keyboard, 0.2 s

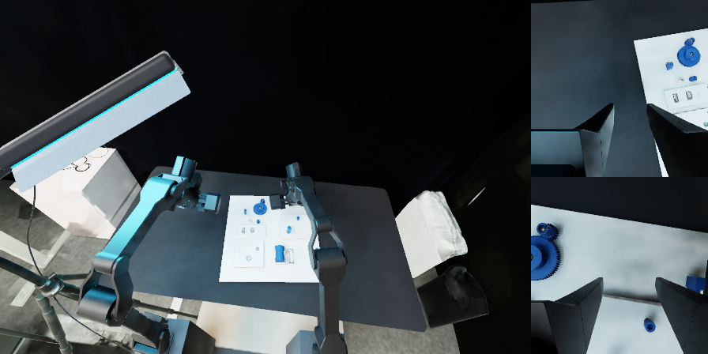R 115 791 544, -6 93 36, 99 0 16, 50. L -223 649 448, 9 89 46, 98 -1 -18, 32. Camera 861, 1 75 66, 100 -1 0

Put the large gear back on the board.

R> a8 r2 w1 q1 x1 L> x1
